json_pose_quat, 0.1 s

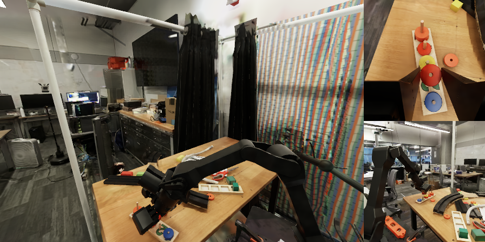R 431 225 71, 56 1 -83, 2 -100 0, 33. Camera 49 460 524, 69 -68 -24, -71 -71 -2
{"arm": {"position": [0.431, 0.225, 0.071], "rotation": [0.003, -0.956, -0.010, -0.292], "gripper": 0.033}}

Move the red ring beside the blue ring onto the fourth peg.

{"arm": {"position": [0.469, 0.232, 0.084], "rotation": [0.002, -0.957, -0.008, -0.291], "gripper": 0.030}}
